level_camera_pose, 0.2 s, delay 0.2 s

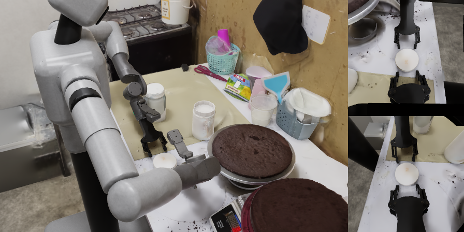R -9 909 842, -33 70 63, 88 0 47, 61. L -65 907 942, 38 71 -60, -84 0 -54, 59. Camera 930, 0 61 79, 100 0 0
R498727461467570563588500547061 L484727486538571440416500446059

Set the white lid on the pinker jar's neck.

R496728463467569564588499547061 L485727483538570440416500446059
